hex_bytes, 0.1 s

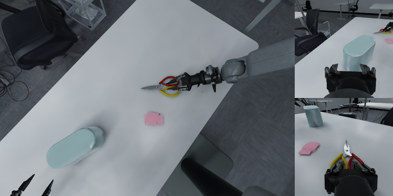R 112 745 225, -83 56 -6, -8 0 100, 30. L -415 629 -193, 21 57 79, 97 0 -26, 81. Camera 755, 0 98 21, 100 0 0

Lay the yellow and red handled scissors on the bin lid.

800800800800800800FFF8008008008008008001A2
